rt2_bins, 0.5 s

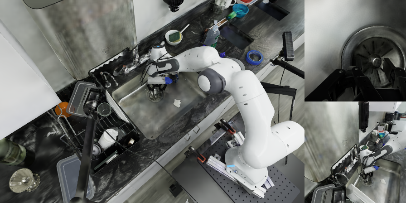R 636 23 3, -32 27 -91, 66 75 -1, 37. Camera 139 476 1204, 35 -29 -89, -64 -77 0

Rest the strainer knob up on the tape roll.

0 128 128 128 128 128 128 147
